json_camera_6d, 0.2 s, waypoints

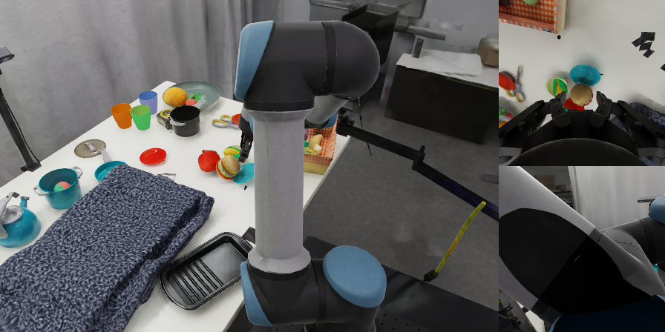R -20 -49 1269, -21 64 74, -8 74 -67, 65. Camera 892, 0 -77 -64
{"arm": {"position": [-0.020, -0.049, 1.269], "rotation": [0.975, 0.196, 0.107, -0.077, 0.743, -0.665], "gripper": 0.065}}

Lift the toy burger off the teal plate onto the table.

{"arm": {"position": [-0.026, -0.051, 1.269], "rotation": [0.977, 0.192, 0.095, -0.075, 0.721, -0.689], "gripper": 0.074}}
